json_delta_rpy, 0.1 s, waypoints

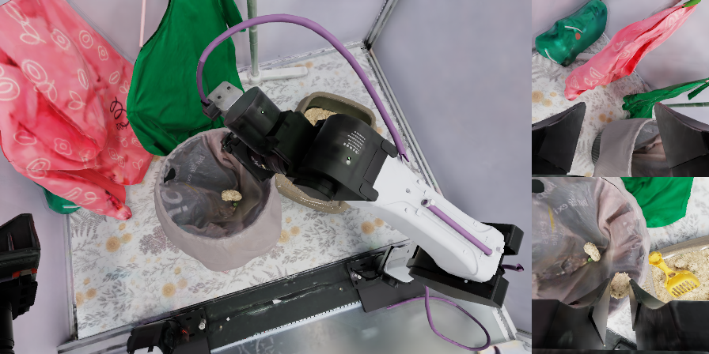R 315 -22 312, 53 34 -77, 57 -82 3, 23. L 241 334 415, 89 35 -30, 46 -65 61, 87. Camera 144 -1 767, 26 -7 -96, -27 -96 0

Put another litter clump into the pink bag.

{"right": {"position": {"x": -10.6, "y": 60.6, "z": -13.4}, "rotation": {"roll": 3.4, "pitch": -3.7, "yaw": 8.6}, "grip": 0.19}, "left": {"position": {"x": 0.3, "y": 0.2, "z": 0.2}, "rotation": {"roll": 0.6, "pitch": -0.3, "yaw": -0.2}}}
